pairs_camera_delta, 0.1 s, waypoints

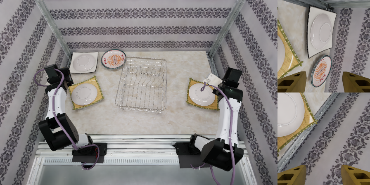R 460 -38 831, 43 -17 88, 43 -82 -37, 41. L -425 -110 925, -15 -41 90, -11 -90 -42, 42. Camera 956, -1 -50 -87

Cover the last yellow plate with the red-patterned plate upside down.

done
